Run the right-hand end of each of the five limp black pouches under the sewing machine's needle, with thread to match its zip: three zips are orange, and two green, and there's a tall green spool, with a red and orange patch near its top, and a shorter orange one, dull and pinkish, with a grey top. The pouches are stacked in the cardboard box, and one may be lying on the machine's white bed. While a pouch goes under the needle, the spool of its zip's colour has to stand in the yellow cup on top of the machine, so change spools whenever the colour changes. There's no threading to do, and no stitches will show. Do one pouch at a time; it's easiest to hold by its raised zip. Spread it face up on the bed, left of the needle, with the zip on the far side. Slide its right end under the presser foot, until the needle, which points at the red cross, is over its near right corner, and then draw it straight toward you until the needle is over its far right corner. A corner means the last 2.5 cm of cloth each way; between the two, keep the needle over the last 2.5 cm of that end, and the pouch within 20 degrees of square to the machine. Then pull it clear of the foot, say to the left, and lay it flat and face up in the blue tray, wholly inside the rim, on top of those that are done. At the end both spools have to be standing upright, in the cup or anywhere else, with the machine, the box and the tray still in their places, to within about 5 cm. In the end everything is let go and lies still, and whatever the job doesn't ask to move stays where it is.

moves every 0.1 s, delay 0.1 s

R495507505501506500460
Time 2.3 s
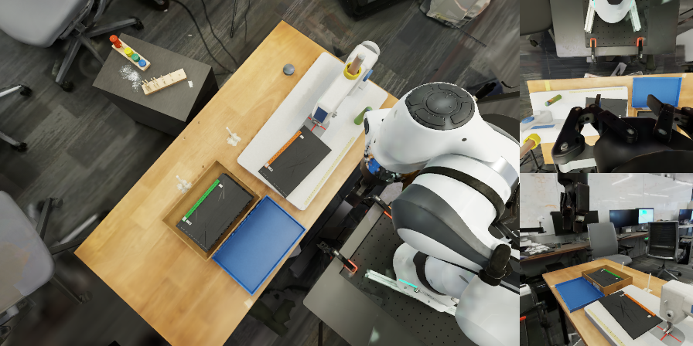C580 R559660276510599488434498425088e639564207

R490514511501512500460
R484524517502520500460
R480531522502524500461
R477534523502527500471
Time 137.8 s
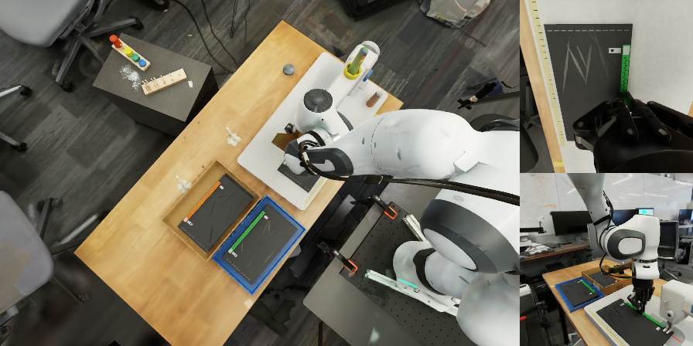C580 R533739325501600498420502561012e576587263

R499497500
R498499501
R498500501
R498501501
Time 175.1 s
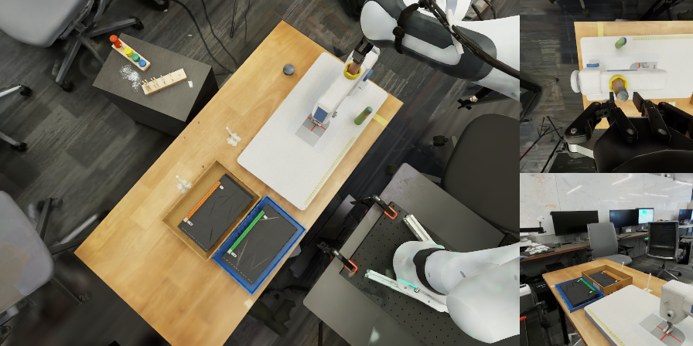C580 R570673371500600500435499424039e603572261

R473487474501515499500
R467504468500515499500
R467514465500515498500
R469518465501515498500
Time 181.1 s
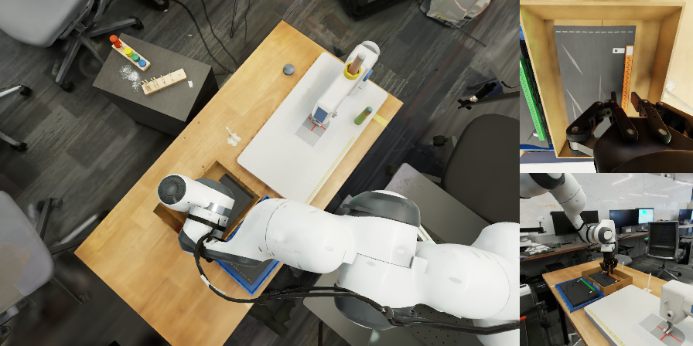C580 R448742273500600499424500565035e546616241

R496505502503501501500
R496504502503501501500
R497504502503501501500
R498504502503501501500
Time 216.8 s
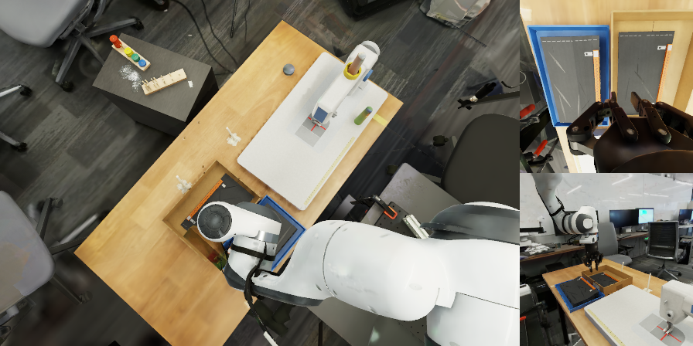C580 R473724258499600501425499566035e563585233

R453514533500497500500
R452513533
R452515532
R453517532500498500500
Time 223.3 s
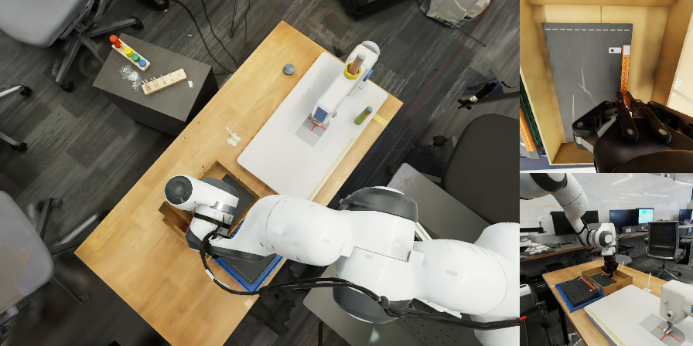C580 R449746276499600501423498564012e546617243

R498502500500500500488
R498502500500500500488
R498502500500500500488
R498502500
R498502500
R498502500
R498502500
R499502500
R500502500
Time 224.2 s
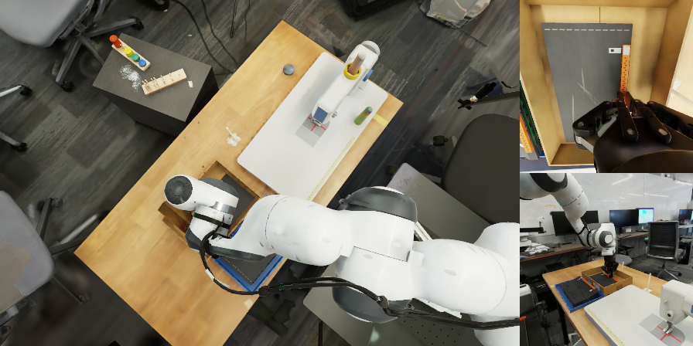C580 R449746276498600501423498564012e546618243

R500502500
R500502500
R500502500
R500502500
R501502500
R501502500
R502492499
R503482498
R507464495
R511445492
R521428484
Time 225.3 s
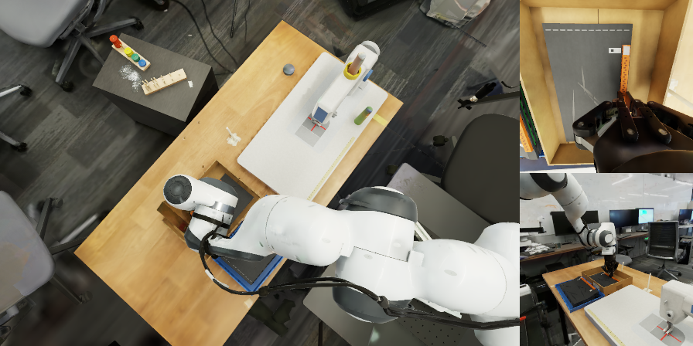C580 R447744276497600502423497564012e546616242

R533418477499500497490
R535435479499501496490
R542435478499501495490
R547435477499502495490
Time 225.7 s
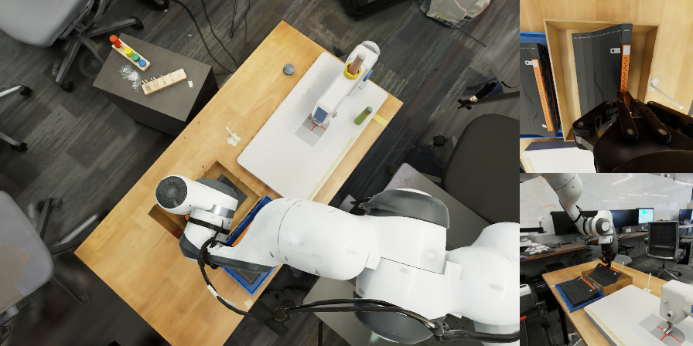C580 R448727272495600501423495563012e551604240

R549432476499502494490
R543445482499502495490
R543444482500503495490
R540451485500503496490
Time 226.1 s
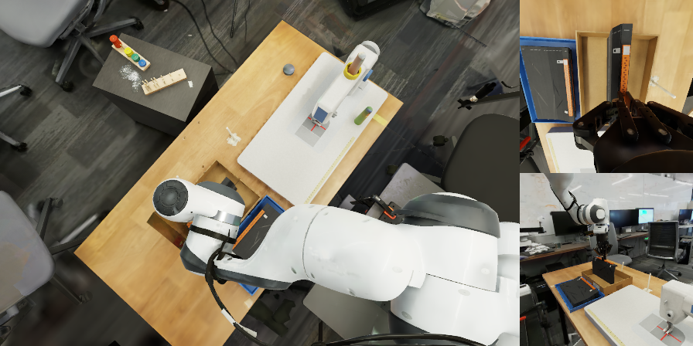C580 R454712266497600500422498562012e558592237

R539455486500503496490
R533465490501503496490
R529475494501504496490
R524483497501504496490
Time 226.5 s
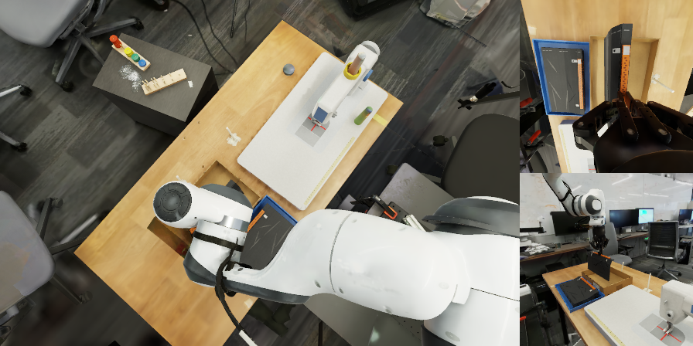C580 R459703263497600499422499562012e564585235

R521488499501503496490
R519489500501503497490
R518489500501503497490
R516488499501503498490
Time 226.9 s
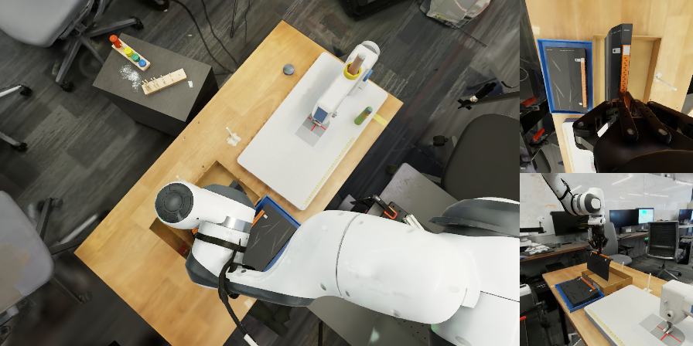C580 R461702262499600499422500563012e565583234

R511490499
R507494499
R503498500
R500502501
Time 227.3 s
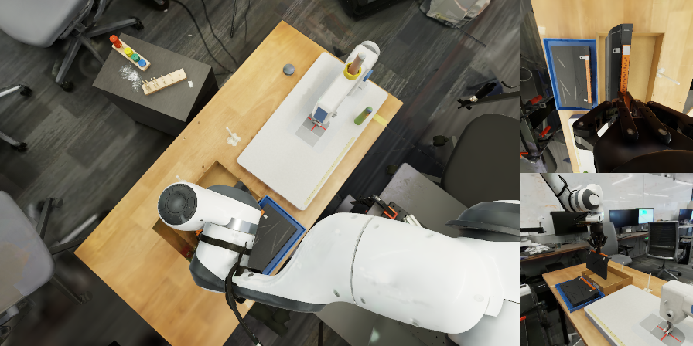C580 R465699262500600499424501565012e568580233

R498503502
R497503502
R496502501
R496502501
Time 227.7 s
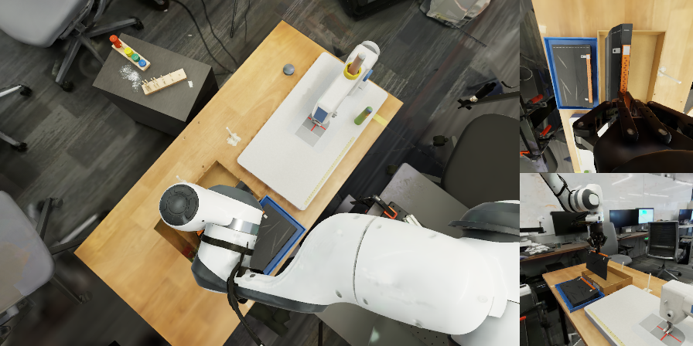C580 R466699262501600499424501565012e568580233

R496502501
R496502501
R496502501
R496502501
R496502501
R495501501
R495501501
R496500501
R498500500
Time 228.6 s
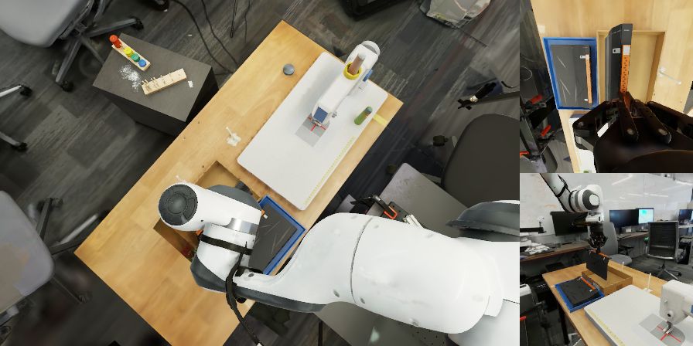C580 R465699262501600499424501565012e568580233

hold
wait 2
R510500504
R521500508
R534500513
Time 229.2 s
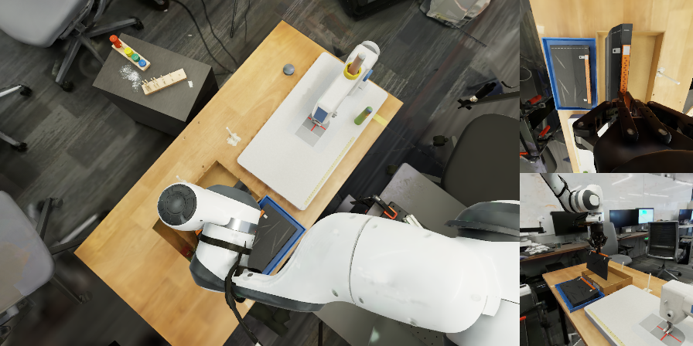C580 R464699262500600500424501565012e568581233

R546499516500498500490
R554496516
R559493515499497501490
R560492513499497501490
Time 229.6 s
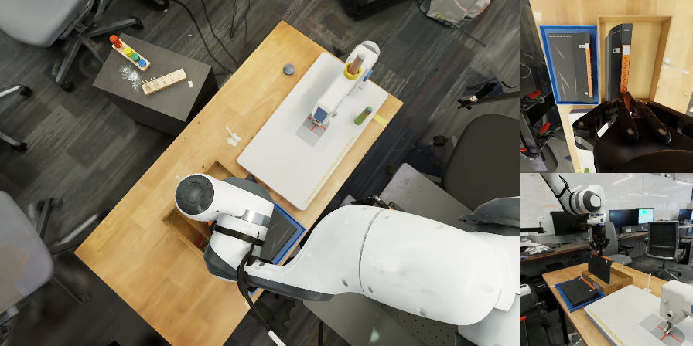C580 R473702268501600500424501565012e571578234

R561491512499497501490
R560492512499497501490
R560492512499497501490
R559493512499497501490
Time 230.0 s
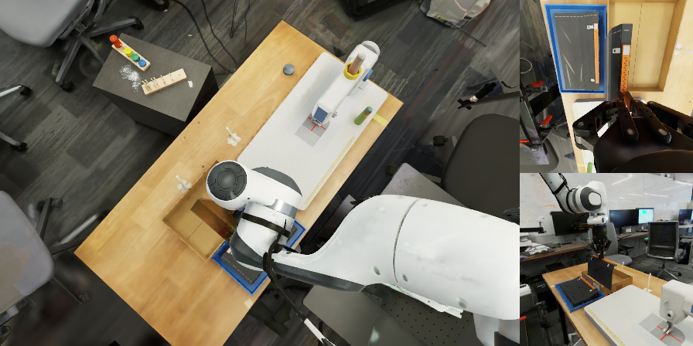C580 R487701273501600500424501565012e580573235

R559493512499497501490
R558493511499497502490
R558493511499497502490
R558493511499497502490
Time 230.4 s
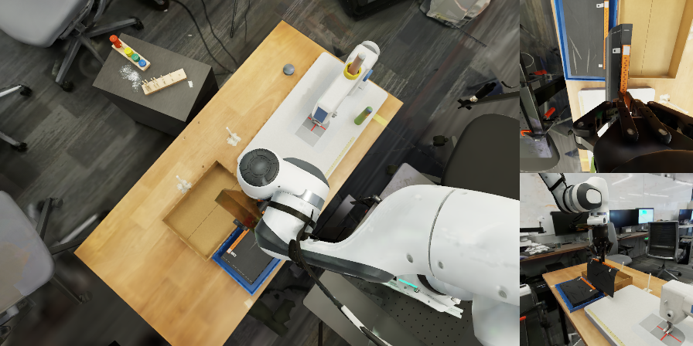C580 R501701278501600499423501564012e588568235

R557493511499497502490
R557493511499498502490
R556493511499498502490
R556493511500497502490
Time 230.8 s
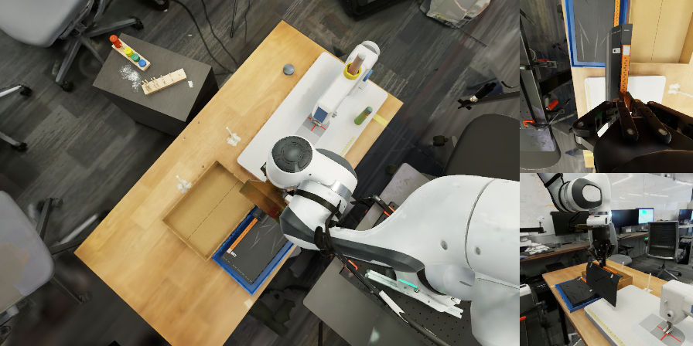C580 R515701284501600499423502564012e596565235

R555493511500497502490
R554493510500497502490
R554493510499497502490
R553495511499497502490
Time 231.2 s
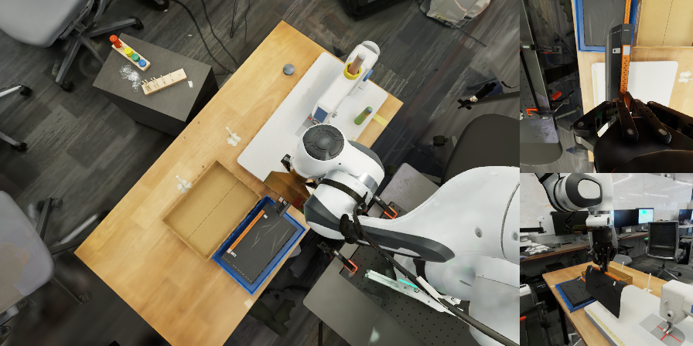C580 R529701289501600499422502563012e603563235

R551497512499497502490
R542506516500498503490
R533514520500498503490
R516523520500498502490
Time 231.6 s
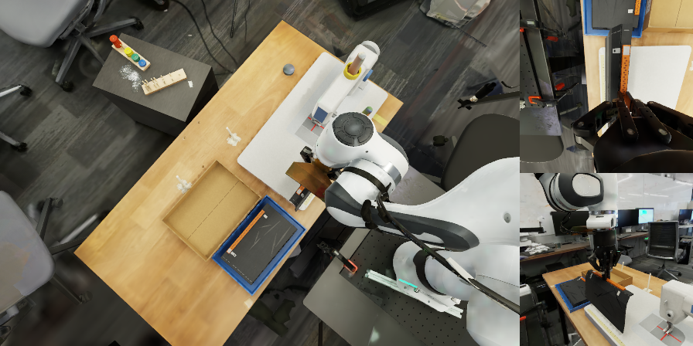C580 R541702295501600498422501562012e608562236

R502531520
R488536519
R479539521
R474540523
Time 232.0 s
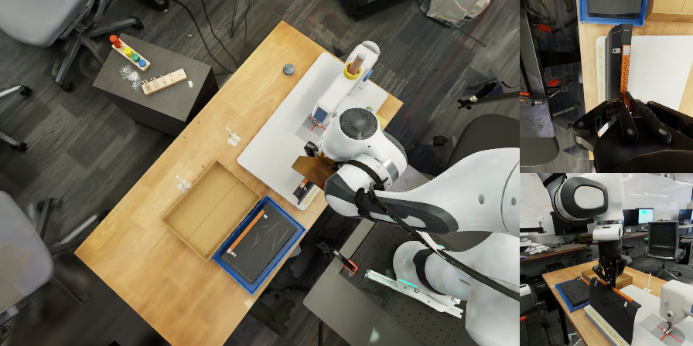C580 R543710301499600499422500562012e602564239

R471540523
R471540523
R471540524
R472539525
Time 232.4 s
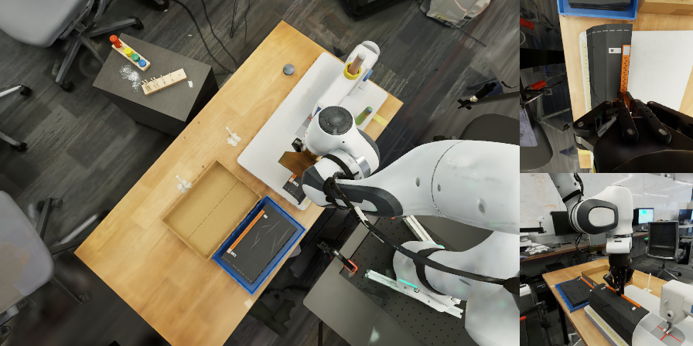C580 R535720307500600499421500562012e588571246

R472538526
R470535528
R468533529
R466527530
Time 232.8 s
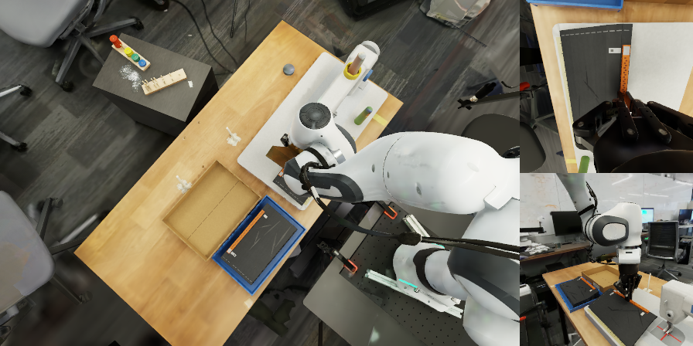C580 R528730314500600500421501562012e577580253

R464523531
R463516531497499501490
R463511530496499501490
R463507530496500501490
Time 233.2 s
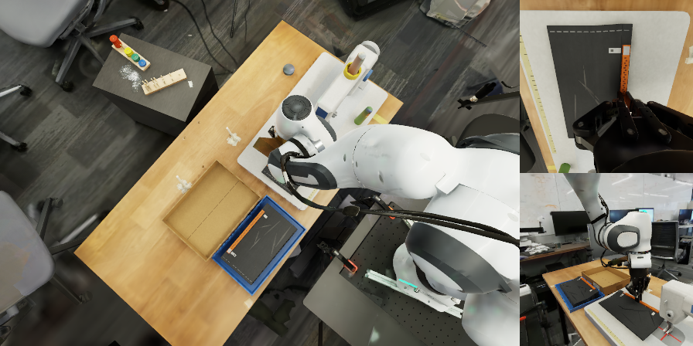C580 R518736324500600502421499561012e570589258

R466505529496500501490
R475504520495500500490
R484504518495500500490
R491504518495501500490
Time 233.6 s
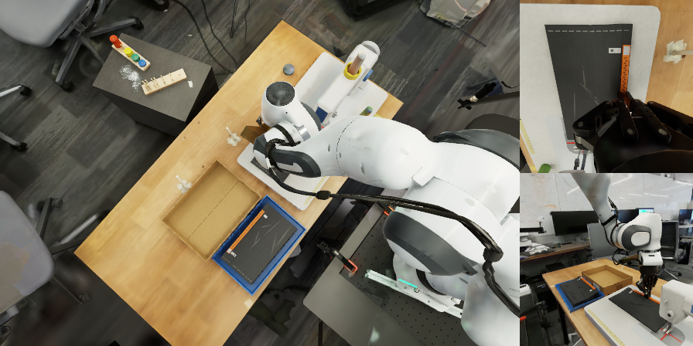C580 R509737333499600502420498560012e566596262

R496503513496501500490
R502502511496500500490
R506502508496500500490
R508501507496499500490
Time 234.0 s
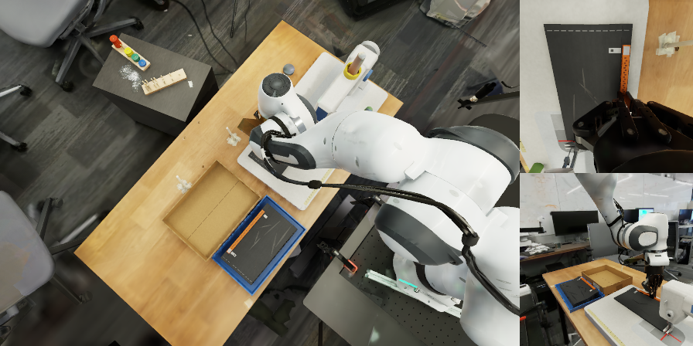C580 R508737338499600502421498561012e565599264

R507501505496499500490
R507500503496499500490
R507500502495499500490
R507500502495499500490
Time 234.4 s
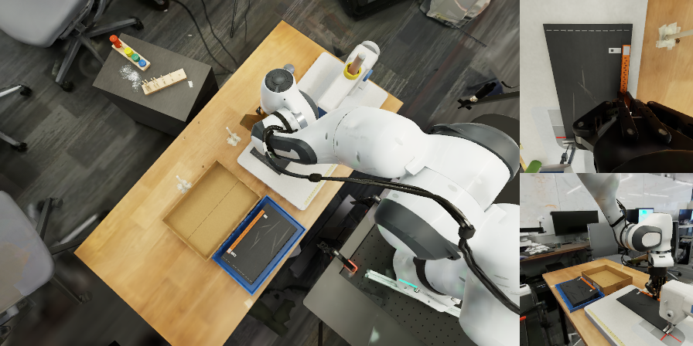C580 R509738341499600502421498562012e566600266

R508500503496499500490
R507500502496499500490
R505501499496499500490
R503501497496499500490
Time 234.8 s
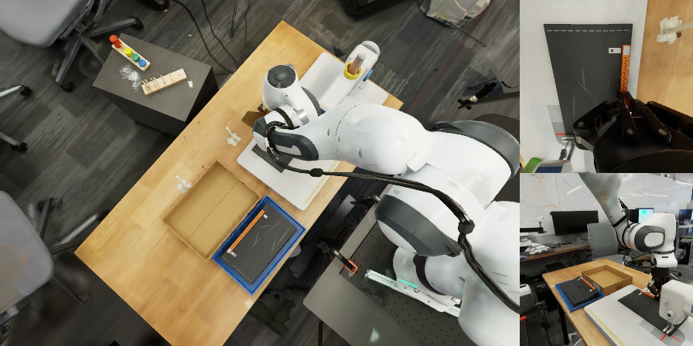C580 R511737343500600502421499562012e567600267

R502501495496499500490
R502500495496499500490
R502500495496499500490
R502500496496499501490
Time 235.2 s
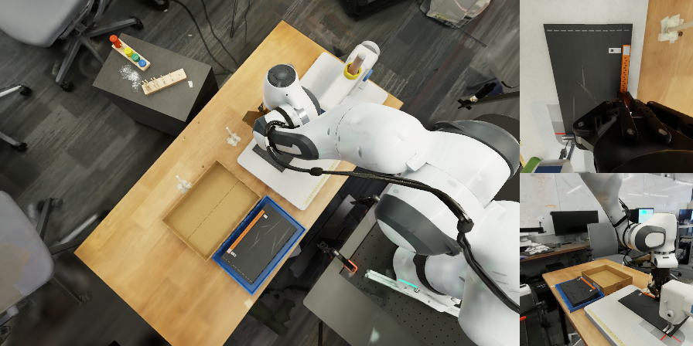C580 R511738343500600501421499562012e567600267

R501500497497499501490
R500500498
R499500498
R499500498
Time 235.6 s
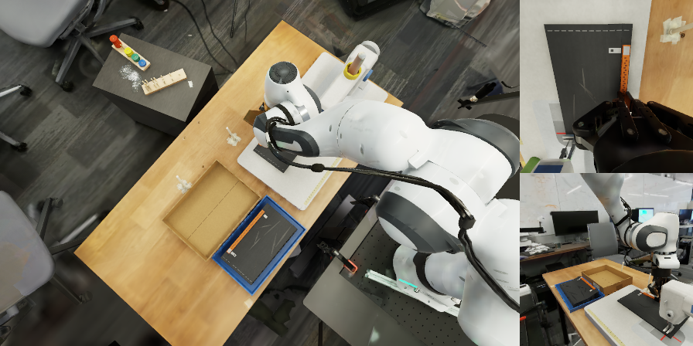C580 R512738343500600498421501561012e567600268

hold
hold
hold
hold
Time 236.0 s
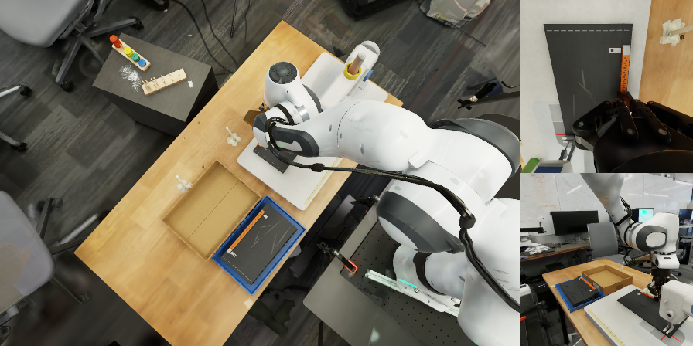C580 R511738342499600498420501561012e567600268

hold
R508497494
R516494487
R526494479
R533493473
R538493470
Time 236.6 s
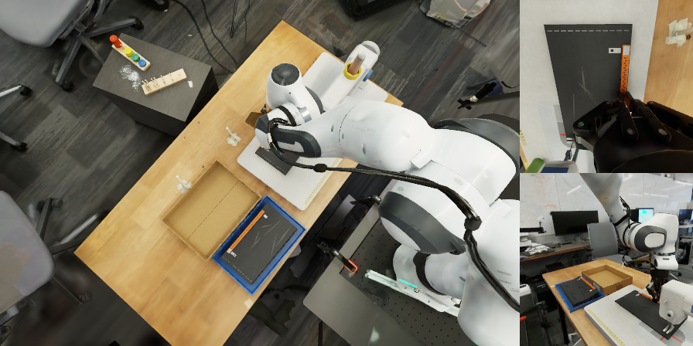C580 R514738340500600496420502561012e568599267

R539494469
R530493475
R527493477
R523494479
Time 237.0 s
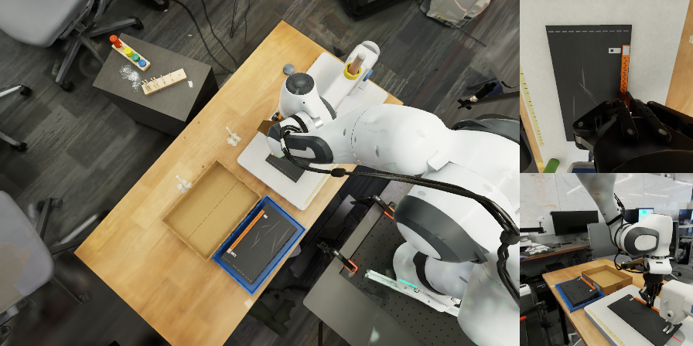C580 R523739333500600496421503561012e571593265

R521494481503500501490
R518495483
R514495487
R512495488
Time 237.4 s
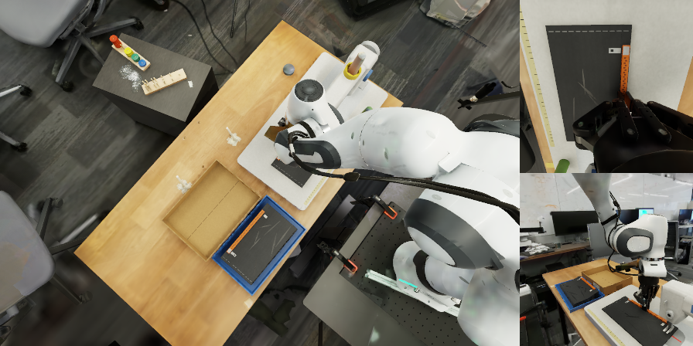C580 R528739329500600496421503561012e573590264

R511495489
R511496490
R512496490
R512496489
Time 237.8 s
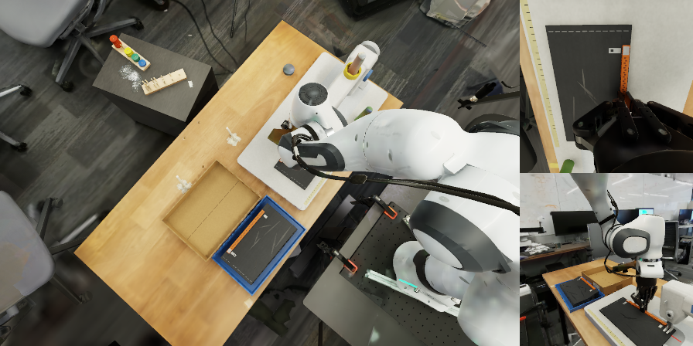C580 R531739327500600496421503561012e574589263

R511496490
R508496492
R506496494
R505496495
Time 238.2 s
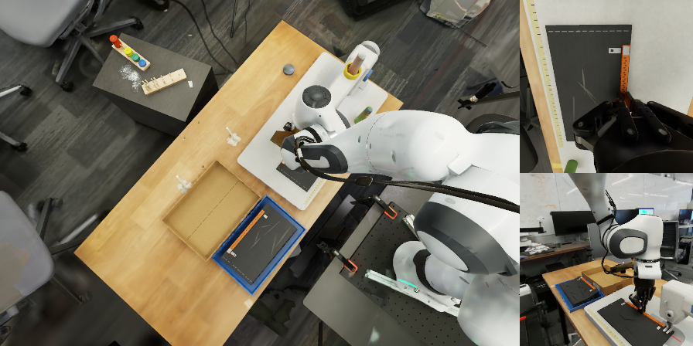C580 R532739326500600496421503561012e575587262

R504496496
R504496496
R503496496
R502496497
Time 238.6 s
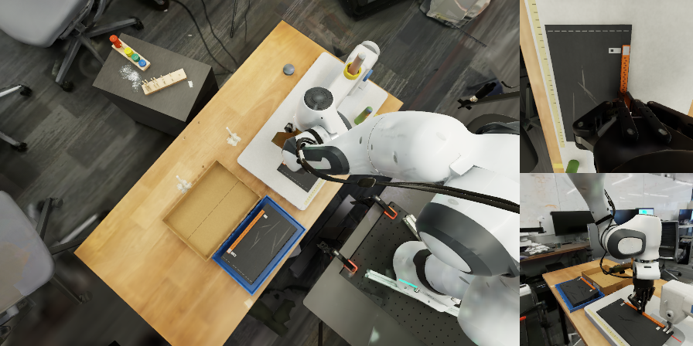C580 R533739325500600497421502561012e575587262

R500497499
R499497501
R499498502
R499499503
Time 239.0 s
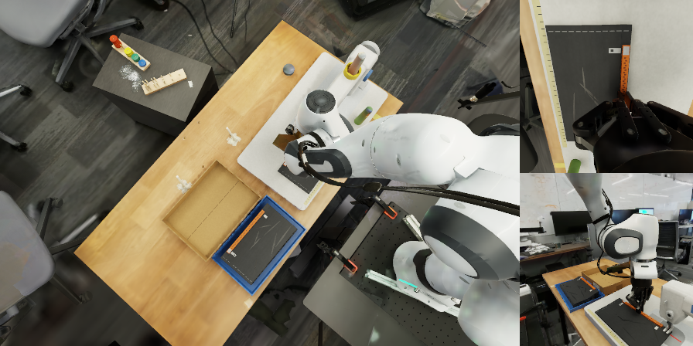C580 R534738324499600498421501561012e576586261

R500500503
R500500503
R500500503
R500500503
R500500503
R500500503
R500500503
R499500502
R499500502
R499500502
R499500502
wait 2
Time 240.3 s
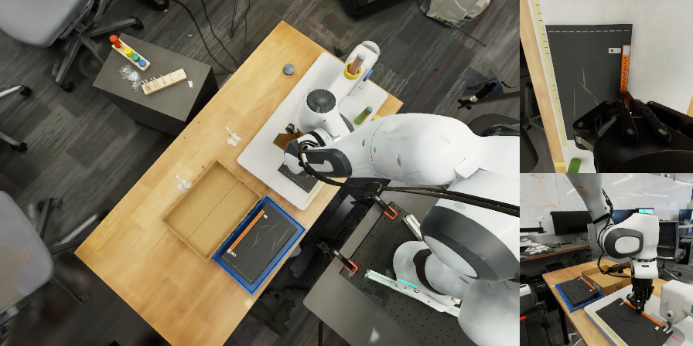C580 R534737325499600498421501561012e576586261

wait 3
R494501490
R488502481
R482501469
R478500460
R484483461
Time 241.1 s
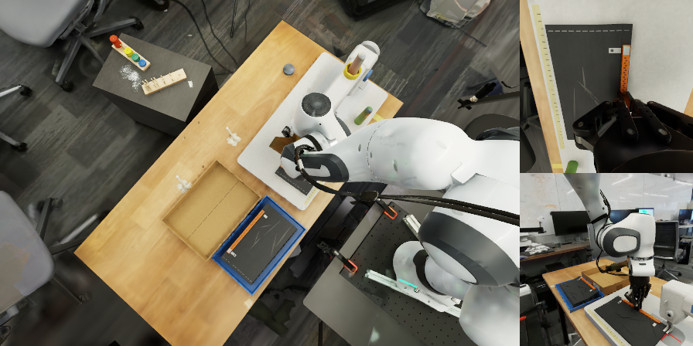C580 R530737321499600499419500559012e575585259

R492465464499503500490
R502443472499504500490
R511426476499504500490
R515416477498503499490
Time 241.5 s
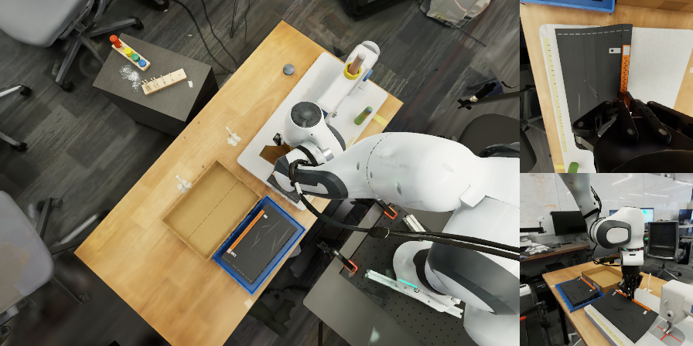C580 R523729314499600499419499559012e576581252

R517414474498503499490
R515424465498503499490
R513436457499503499490
R509457448499503499490
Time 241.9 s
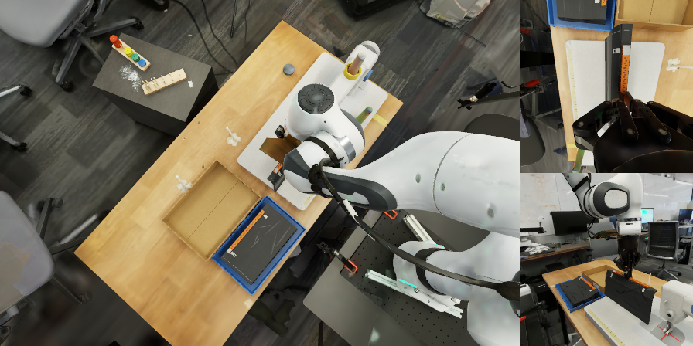C580 R523708312498600499419499559012e588570244

R507474444499503498490
R505489443500504498490
R503498444500504498490
R501501445501504498490
